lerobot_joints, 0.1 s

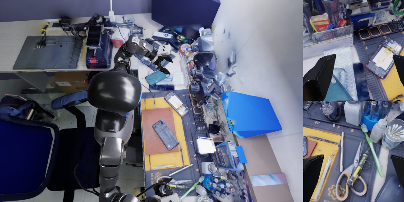R joints 0 -48 -52 -39 26 80 61, 228 -268 156, 72 33 -61, 39 -92 -4, 82. L joints 14 72 79 -26 -91 89 -4, 221 285 203, 79 -19 -58, -20 -98 5, 73. Camera 135 -167 800, -1 40 -92, 100 2 0
{"right_j1.pos": -0.5, "right_j2.pos": -48.1, "right_j3.pos": -52.1, "right_j4.pos": -38.9, "right_j5.pos": 25.5, "right_j6.pos": 80.4, "right_j7.pos": 60.8, "right_grip.pos": 100, "left_j1.pos": 13.5, "left_j2.pos": 71.5, "left_j3.pos": 78.9, "left_j4.pos": -25.9, "left_j5.pos": -91.2, "left_j6.pos": 89.4, "left_j7.pos": -3.8, "left_grip.pos": 90}

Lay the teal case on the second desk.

{"right_j1.pos": -0.5, "right_j2.pos": -48.1, "right_j3.pos": -52.1, "right_j4.pos": -38.9, "right_j5.pos": 25.5, "right_j6.pos": 80.4, "right_j7.pos": 60.8, "right_grip.pos": 100, "left_j1.pos": 27.0, "left_j2.pos": 64.5, "left_j3.pos": 77.3, "left_j4.pos": -34.1, "left_j5.pos": -110.8, "left_j6.pos": 78.1, "left_j7.pos": 23.4, "left_grip.pos": 78}
